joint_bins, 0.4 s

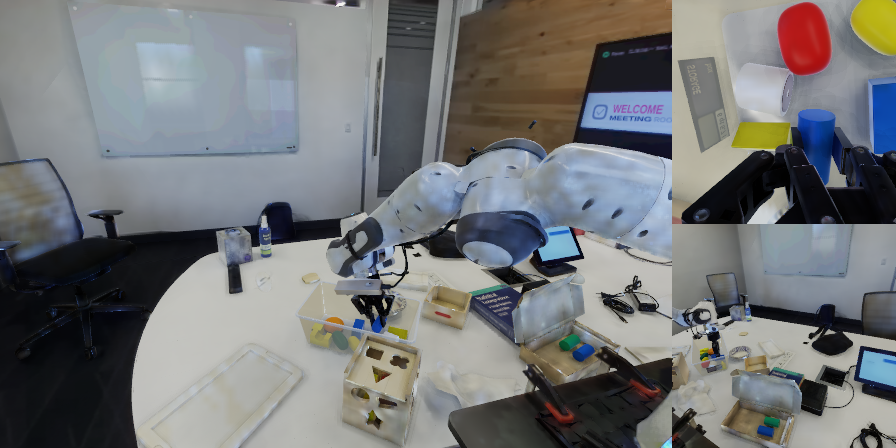R joints 51 77 -39 -72 39 119 50, 599 237 47, -20 -21 -96, 66 70 -28, 29. Camera -148 615 679, 89 -28 -36, -30 -96 2

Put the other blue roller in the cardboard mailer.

141 98 111 108 123 112 127 0
